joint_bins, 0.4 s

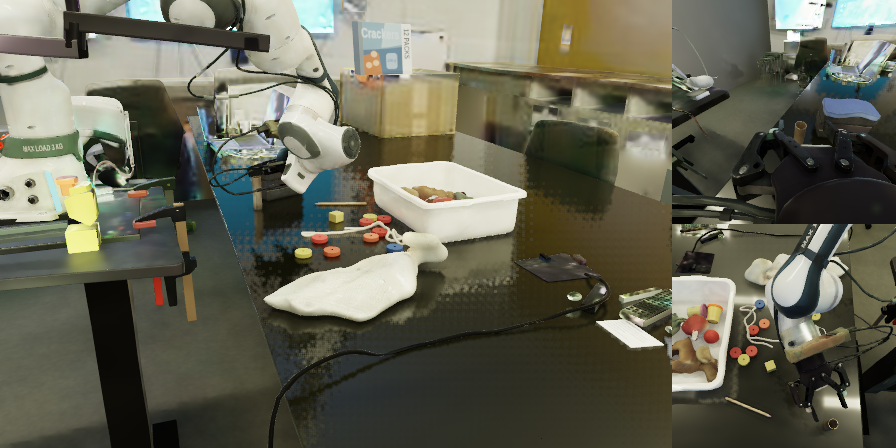R joints -36 67 44 -109 23 124 43, 450 272 113, -42 84 -33, 89 45 0, 72. Camera 195 -1127 463, 30 90 -33, 95 -31 0

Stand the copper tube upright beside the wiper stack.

120 116 133 129 128 118 129 255
